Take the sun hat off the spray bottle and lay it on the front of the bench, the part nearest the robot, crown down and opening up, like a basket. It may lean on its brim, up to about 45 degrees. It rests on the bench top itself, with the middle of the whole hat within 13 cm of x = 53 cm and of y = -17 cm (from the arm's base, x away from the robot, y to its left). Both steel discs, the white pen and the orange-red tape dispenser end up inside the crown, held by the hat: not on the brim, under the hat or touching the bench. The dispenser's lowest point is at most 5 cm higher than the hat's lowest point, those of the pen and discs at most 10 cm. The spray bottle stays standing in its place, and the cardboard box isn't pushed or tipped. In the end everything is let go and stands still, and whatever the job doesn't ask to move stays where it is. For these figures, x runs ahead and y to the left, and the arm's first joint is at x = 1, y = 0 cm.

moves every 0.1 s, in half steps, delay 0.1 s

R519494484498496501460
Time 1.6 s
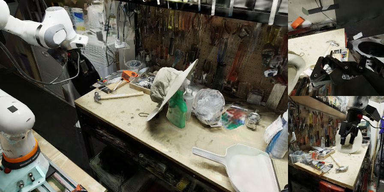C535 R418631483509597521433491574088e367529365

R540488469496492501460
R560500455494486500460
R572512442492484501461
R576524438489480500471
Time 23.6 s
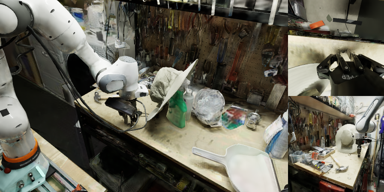C535 R482674429498600499416499554035e404532390

R506512504
R506512504
R504514505
R503516503
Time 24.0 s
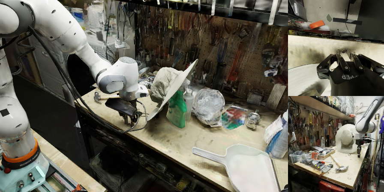C535 R482675429498600499416499554035e404532391

R500500500500500500500
hold
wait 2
R500500500500500500465
R500500500500500500465
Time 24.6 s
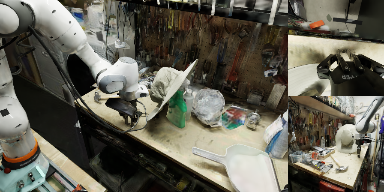C535 R483675429498600499416499554033e404532391

R500502500500500500469
R497504499500500500479
R497504499500500500487
R497504499500500500487
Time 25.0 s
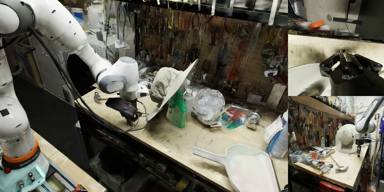C535 R483675429498600499416499554014e404532390

R497488499500500500487
R497470499
R497440499
R497412499
R497420499
R498438494
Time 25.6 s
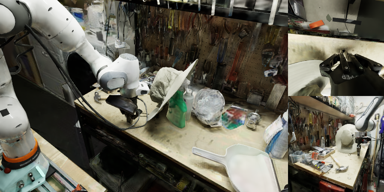C535 R483670430497600500416497553014e402531389

R496464489
R497480486
R496488484
R496490484
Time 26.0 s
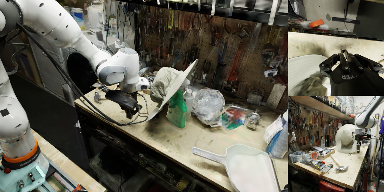C535 R483665431497600501415497553014e399530386

R497490488
R496490491
R496492495
R495496498
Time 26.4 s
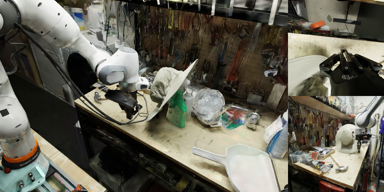C535 R483664429498600499415499553014e398530385

hold
hold
hold
hold
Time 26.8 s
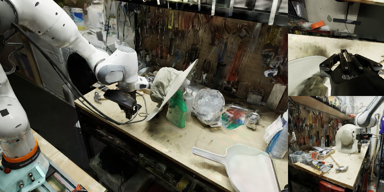C535 R482663429498600499416499554014e397529384

R503502503
R503502503
R503502503
R503502503
R503502503
R503502501
R504502500
R504502500
R504502500
R503502501
R503502503
R482492516
R460482531
R438480544
R421480551
R406484550
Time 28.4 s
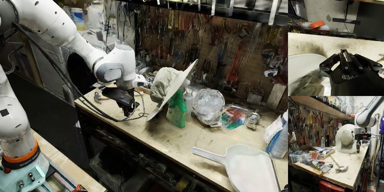C535 R479663434498600499416499554014e396529385

R402488545
R400492542
R402496541
R405500542
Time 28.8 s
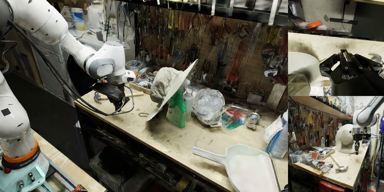C535 R466662443498600499416499554014e392528384

R407504543
R410508544
R413510545
R413512547
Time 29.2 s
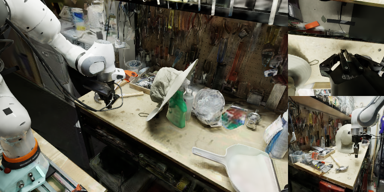C535 R454664450497600497415499553014e389528383

R414514549505500496490
R415514551505502496490
R415516551505502496490
R417518550
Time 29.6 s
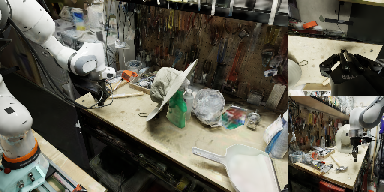C535 R442666458498600497415500553014e387528385

R421520551
R443516535
R449518533
R456518530
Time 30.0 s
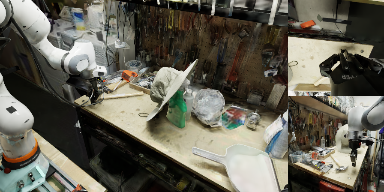C535 R431668464500600497415501553014e386528387

R456518530
R462514528
R467514526
R473512524
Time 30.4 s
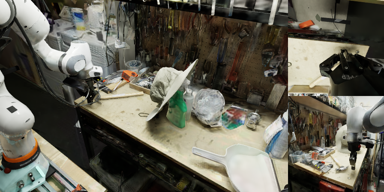C535 R426670468500600497415501553014e386528389

R477510522
R480508521
R482510520
R482510520
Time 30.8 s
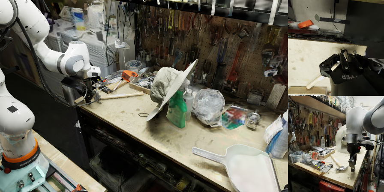C535 R423672470500600498416501554014e387528391

R483512517
R486510514
R490510513
R494506511504500499522
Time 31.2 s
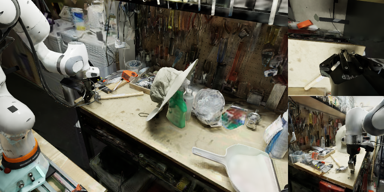C535 R421673471499600498416501554014e387529392

R495504510504500499522
R497504508502500499521
R497502508502498499512
R496502506
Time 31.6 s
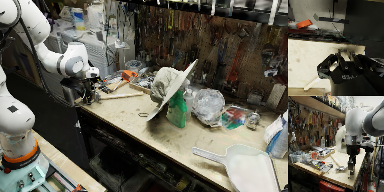C535 R420673472499600498416500554034e387529393

R500502504
hold
R504500499
R504500499
